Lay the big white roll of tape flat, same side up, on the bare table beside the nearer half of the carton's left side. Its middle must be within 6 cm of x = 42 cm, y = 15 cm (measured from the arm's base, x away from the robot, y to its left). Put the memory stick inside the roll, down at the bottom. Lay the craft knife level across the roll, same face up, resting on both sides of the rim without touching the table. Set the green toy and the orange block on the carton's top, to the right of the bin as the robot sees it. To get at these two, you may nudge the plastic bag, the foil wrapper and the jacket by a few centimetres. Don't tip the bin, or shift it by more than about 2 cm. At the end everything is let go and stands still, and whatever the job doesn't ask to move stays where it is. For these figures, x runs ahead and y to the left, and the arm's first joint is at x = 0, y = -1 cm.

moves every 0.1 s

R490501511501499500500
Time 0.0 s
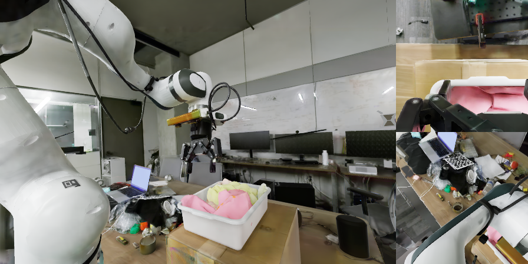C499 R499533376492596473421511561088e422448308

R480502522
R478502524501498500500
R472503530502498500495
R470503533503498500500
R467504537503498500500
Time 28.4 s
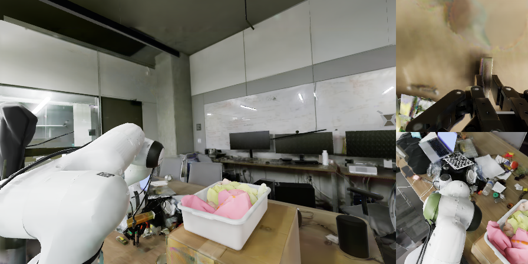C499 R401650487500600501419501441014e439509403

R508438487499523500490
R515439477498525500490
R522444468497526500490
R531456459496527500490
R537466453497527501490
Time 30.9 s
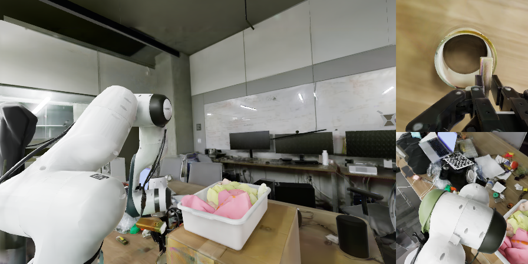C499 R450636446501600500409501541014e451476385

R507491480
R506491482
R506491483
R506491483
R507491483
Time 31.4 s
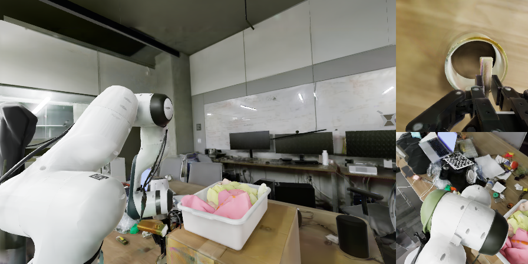C499 R452637443501600500410501543014e452476385

R506491484
R504490486
R502489488
R500489490
R500489490
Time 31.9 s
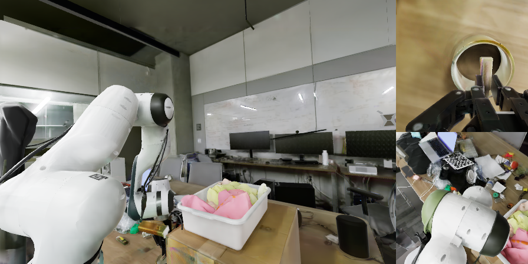C499 R454637442501600500409501542014e453476385

R500489491
R499491493
R498494496
R497498499
R498501500
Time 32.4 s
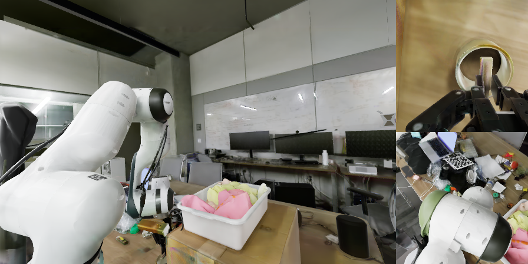C499 R454634440500600500409500541014e453473382

R499503501
R500503501
R501503501
R500503501
R500503501
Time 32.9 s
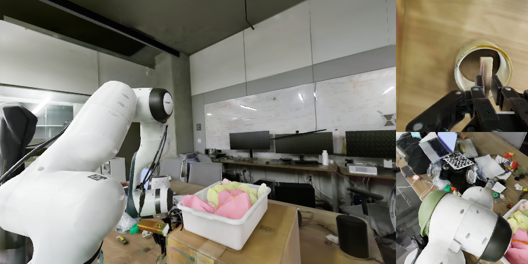C499 R454634439500600500409500541014e453473382

R500503502
R500503502
R500503502
R500502503
R500502502
R500502502
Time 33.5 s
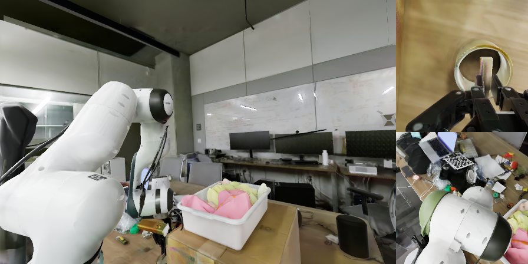C499 R454635440500600499409500541014e453473382

hold
hold
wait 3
R500511501
R501522501
R501523502
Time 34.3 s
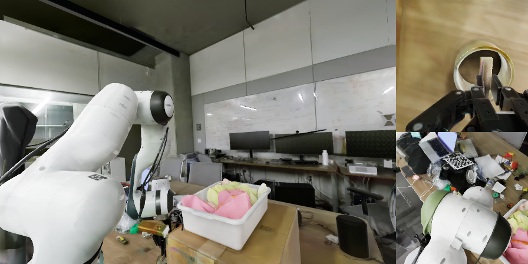C499 R453636440500600499409500541014e453475383

R502527503
R502526504
R502524504
R502521504
R502517504503501499490
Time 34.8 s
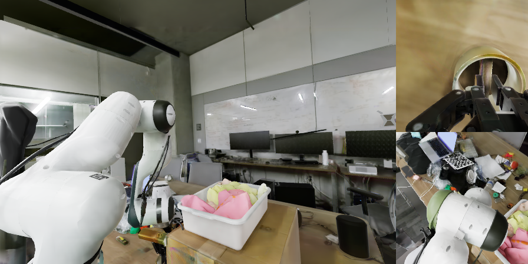C499 R453646439499600497409501541014e453482389

R502514505503501499490
R502512504503501499490
R502511504
R502510503
R502510503
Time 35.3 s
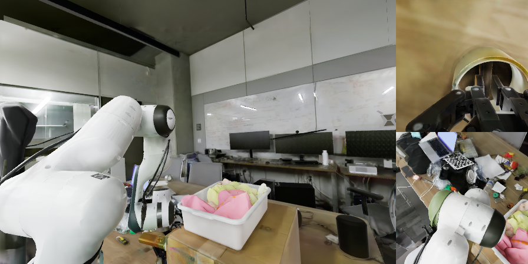C499 R454649440500600498408501540014e453485391

R501508503
R501505503
R501503503
R501501503
R501501503
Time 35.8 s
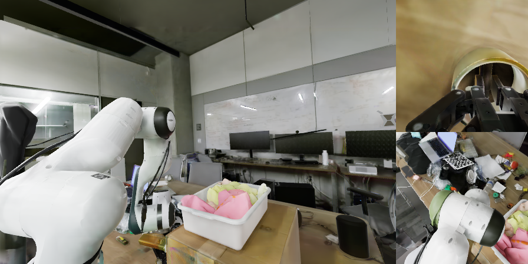C499 R454651440500600498408501540014e452486392

R501501502
hold
hold
hold
hold
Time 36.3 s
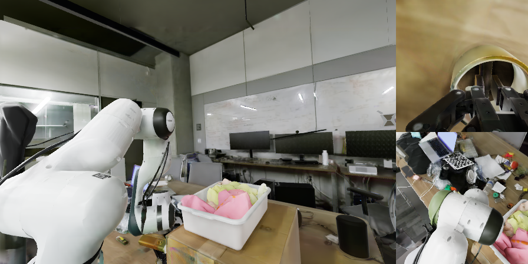C499 R454652441500600500409500542014e452487393

R501499499
R501498499
R500498499
hold
hold
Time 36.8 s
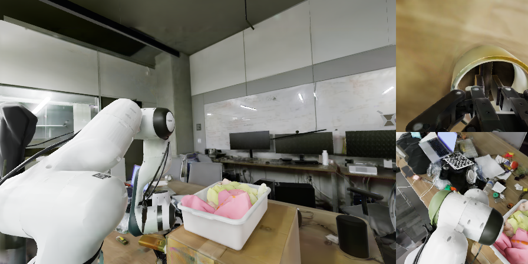C499 R454652440501600500409500541014e452487393

hold
hold
hold
hold
hold
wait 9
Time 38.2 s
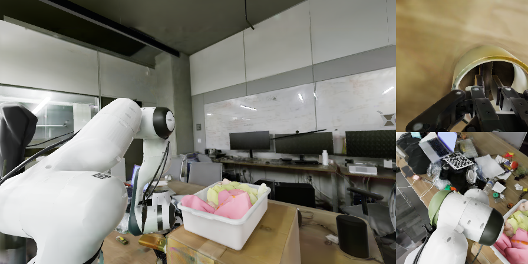C499 R454651440500600500409500541014e452487393

R500501500500500501514
R500501500500500500510
R501501500499500500510
hold
hold
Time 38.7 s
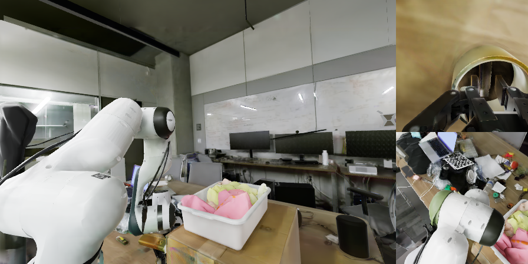C499 R454651440500600500409500542024e452487392

hold
hold
hold
hold
hold
hold
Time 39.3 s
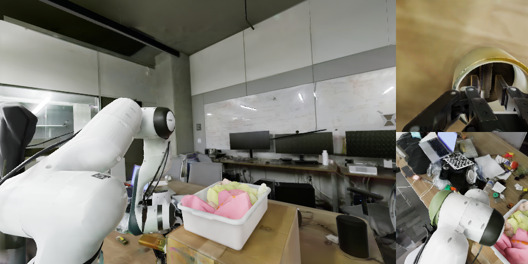C499 R454651440500600499409500542024e452486392

R500491501
R500482500
R500473498
R500466496
R499458494
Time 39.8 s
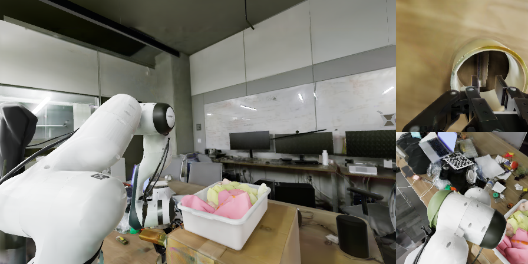C499 R454646442500600500409501542024e452482389

R499453493
R491447498500497500500
R484443504500494501500
R472456511500488501500
R464471516500483501500
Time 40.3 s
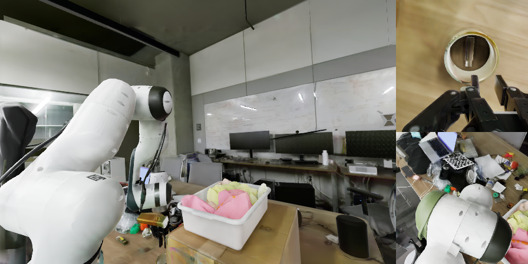C499 R451630445501600500407501537024e452471381

R470487512500485501500
R469500515500484501505
R468506520500483500505
R469509523500484500500
R464512527500482500500
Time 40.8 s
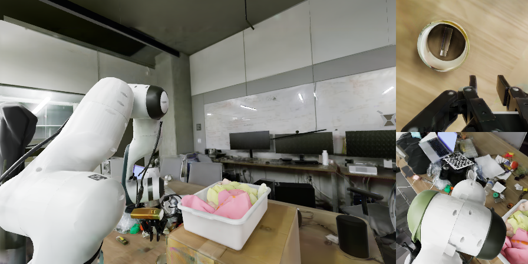C499 R439625451500600500401500515029e449470381

R462514530500481500500
R465514528500483500500
R464515530500482500500
R463516531500481500500
R466515529500482500500
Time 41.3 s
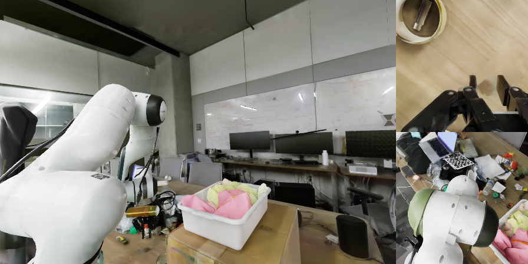C499 R427627459500600500400500495029e446474385

R463516531500482500506
R461517532500481500506
R464516529500482500505
R462517530500481500500
R461517531500480501500
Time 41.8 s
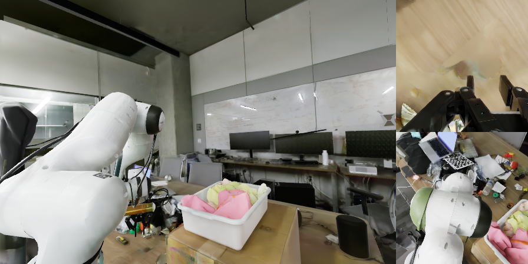C499 R414629469501600500404500470035e443482391

R464517529500482501500
R462518530500482501500
R461519531500481500500
R463518529500482500500
R461519530500482500506
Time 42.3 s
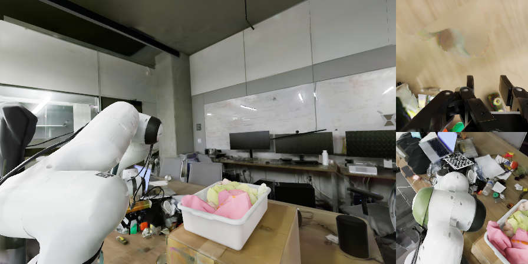C499 R403630477500600500412500452035e440489396

R459519531500481500506
R462519529500482500500
R462519529501482500500
R464519527501483500500
R467519525500485500500
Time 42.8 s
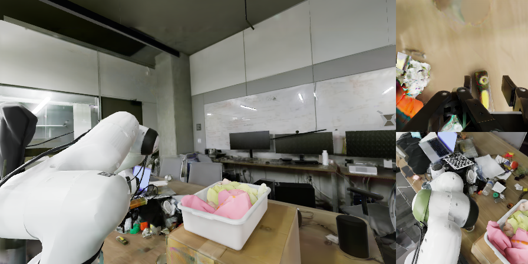C499 R390632487500600500426500433041e434498400

R470519522500487500500
R478517516500491501500
R481517514501492501500
R483516511501493500500
R484515510500493500500
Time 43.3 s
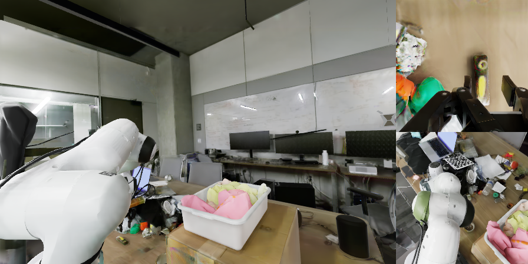C499 R384633492500600500433500425041e431505403

R483514509500494500500
R483514508500494500500
R483514508500494500500
R483515507500494500500
R485514506501495500500
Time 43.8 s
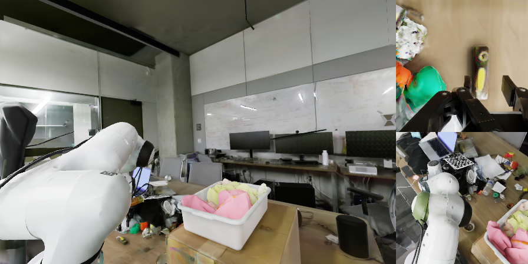C499 R381634495500600499438500422041e429508403

R487514504501496500500
R490514502
R492513501
R492512500
R492512500
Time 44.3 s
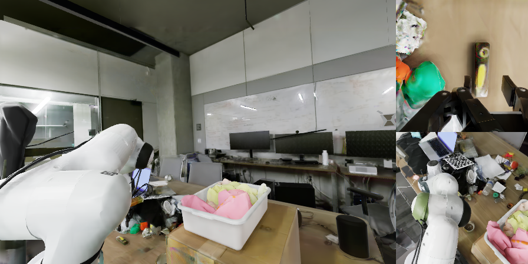C499 R380634496500600500439500421041e429510404

R493511500
R495508501
R499505502
R502501502
R503499502
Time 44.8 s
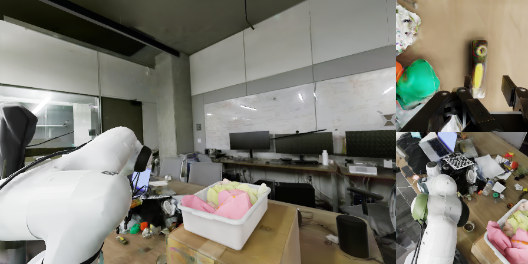C499 R378638496500600500440500420041e427513404

R502498501
hold
hold
hold
hold
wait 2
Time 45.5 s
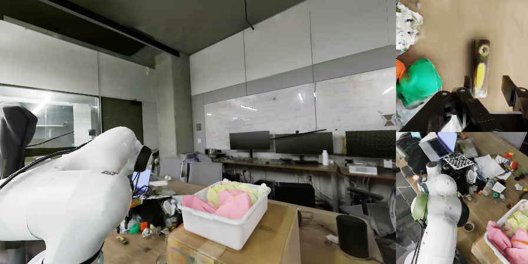C499 R378638496500600500440500420041e427513404

R500499498
R500499498
R500499498
R501499498
R501499498
R501499498
R500498499
R500498499
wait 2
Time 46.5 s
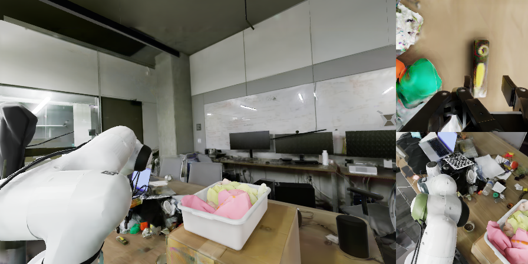C499 R378637496500600500441501419041e427512404

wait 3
R499512501
R498522502
R498524502
R495528504
R494528506
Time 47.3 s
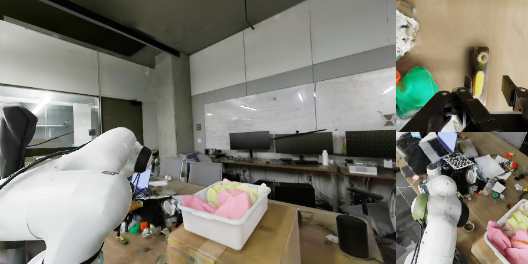C499 R379641494501600499441500419041e427514404

R494526508
R494521509
R495519510
R495517510
R495517510
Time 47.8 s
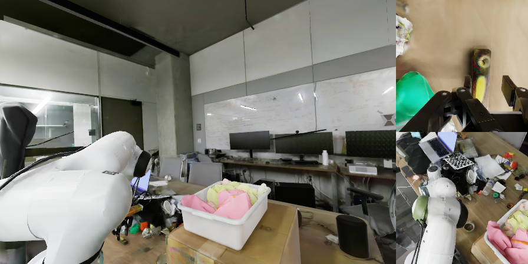C499 R379646494501600499440500420041e426518405

R495517509
R495517509
R496516508
R496514508
R496512508
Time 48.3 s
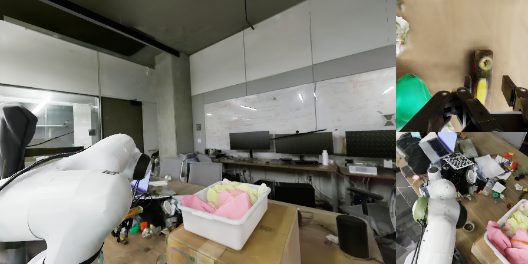C499 R378649494501600499440500420041e425521405

R496510508
R496509508
R496508508
R497508507
R497508507
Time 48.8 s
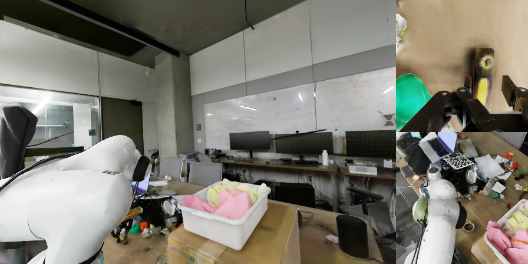C499 R378651495500600499440500420041e425522405

R499505506
R500502506
R501499504
R501497502
R501497499
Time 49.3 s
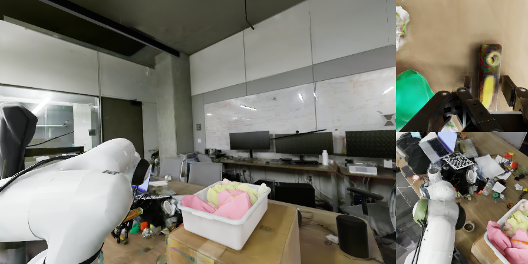C499 R377652497500600501440501420041e424525405

R500498497
R500499496
R500499496
R501499497
R501499497
R501499497
R501499497
R501498498
R501498498
R501498498
R501498498
R501498499
R501498499
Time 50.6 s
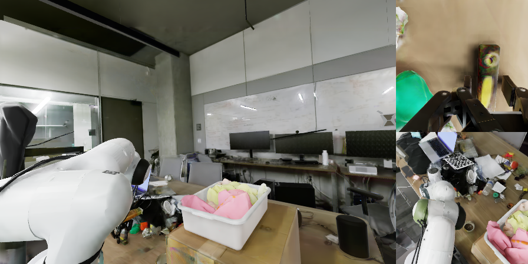C499 R377652496500600500441500420041e424525405

R501498500
hold
hold
hold
hold
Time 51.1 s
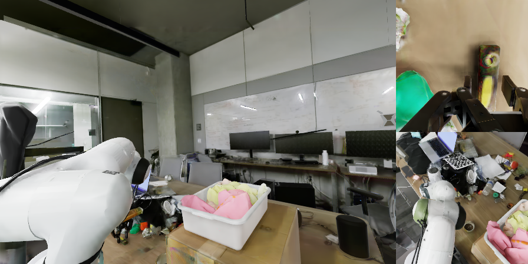C499 R378652496500600500441500420041e424525405

hold
hold
hold
R499500500500500500460
R499500500500500500460
R499500500500500500462
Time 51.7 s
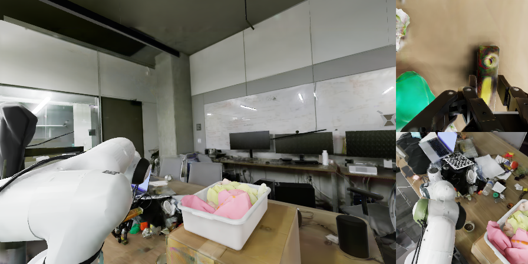C499 R378652496500600500441500420027e424524405

R499500500500500500471
R499500500500500500476
R499500500500500500476
R499500500500500500476
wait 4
R500493500500503500490
R500486500500505500490
R501470500500511500490
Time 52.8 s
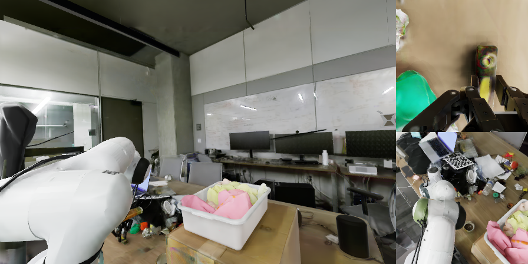C499 R377650497500600500438500421024e424523405

R501455499500516500490
R507446493499521500490
R513442487499525501490
R524451478498526501490
R533461470498527500490
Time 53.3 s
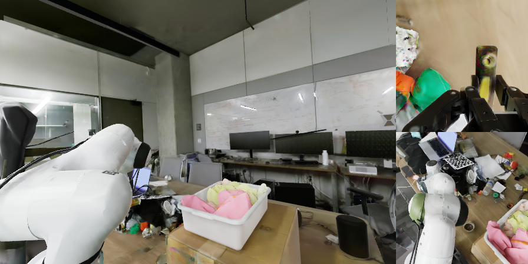C499 R378635497500600501422501438024e426510403

R530475472499520500490
R533486470500519500490
R534492469501518501490
R535496469501519502490
R538496468501519502490
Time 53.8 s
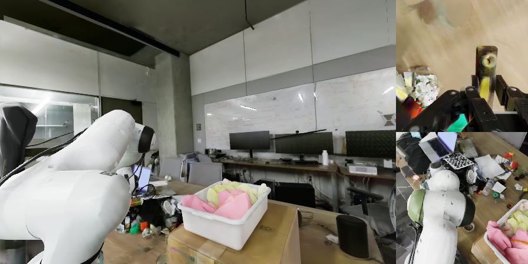C499 R391629487502600498409501459024e432496399

R539494469502519502490
R538493469502519502490
R538492469502519501490
R537492469502520501490
R536492470502520501490
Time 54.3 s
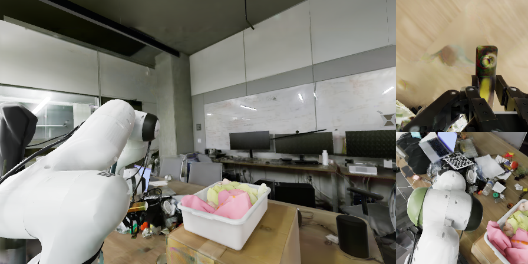C499 R407630474502600497401501484024e438486394

R536492471503520502490
R536492471503519502490
R536492472503519502490
R536492472503519501490
R536492473503519501490
